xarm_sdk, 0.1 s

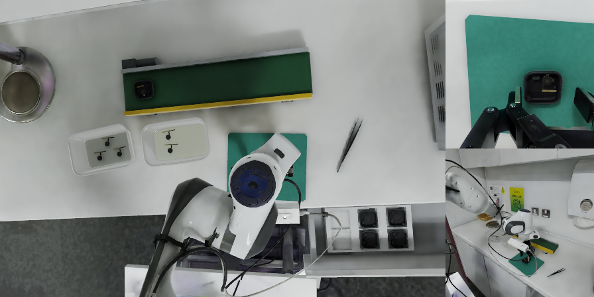R 489 -162 40, 0 0 -100, -4 100 0, 65. Camera 549 -210 917, -1 17 -99, 0 -99 -17
arm.set_servo_cartesian([489.4, -162.3, 39.9, -180.0, 0.1, -177.4])
arm.set_gripper_position(630)

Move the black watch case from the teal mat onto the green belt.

arm.set_servo_cartesian([487.0, -164.2, 42.0, -179.9, -0.2, -177.0])
arm.set_gripper_position(621)
